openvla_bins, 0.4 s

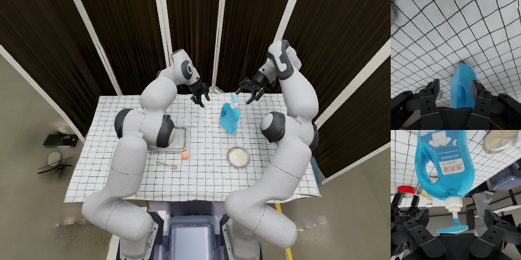R 250 -172 1099, -69 69 22, 47 65 -59, 85. L 58 -166 1208, 46 68 57, 58 -72 39, 50. Camera 1114, 0 -52 -85

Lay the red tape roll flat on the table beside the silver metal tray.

145 132 132 119 153 142 254 90 128 136 139 115 138 151
